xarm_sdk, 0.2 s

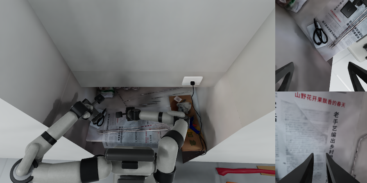R 370 61 46, 17 23 -96, 96 16 21, 20. L 277 253 344, 31 0 -95, -63 -75 -21, 89. Camera -90 -43 1241, 50 3 -87, 3 -100 -2
right.set_servo_cartesian([369.9, 61.3, 45.6, 167.6, -11.2, 101.6])
right.set_gripper_position(185)
left.set_servo_cartesian([277.2, 252.8, 344.3, -167.7, -13.4, -43.2])
left.set_gripper_position(841)

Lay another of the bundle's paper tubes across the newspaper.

right.set_servo_cartesian([414.8, -0.5, 45.8, 167.5, -8.5, 101.0])
right.set_gripper_position(191)
